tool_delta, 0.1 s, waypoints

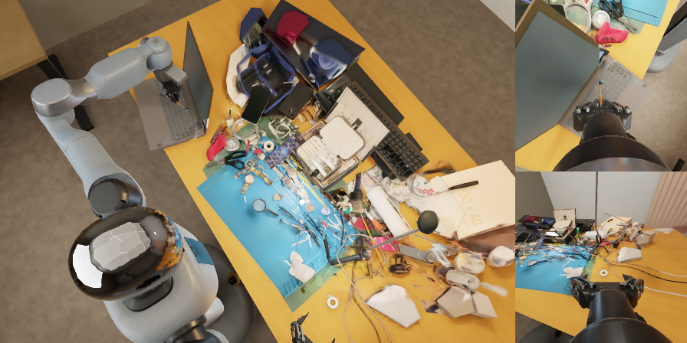R 197 1239 -40, 55 58 60, 73 3 -69, 103. L -324 1277 781, 0 100 0, -58 0 -82, 9. Camera 1352, 0 94 35, 100 0 0

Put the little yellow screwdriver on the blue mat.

L537515498500501501491
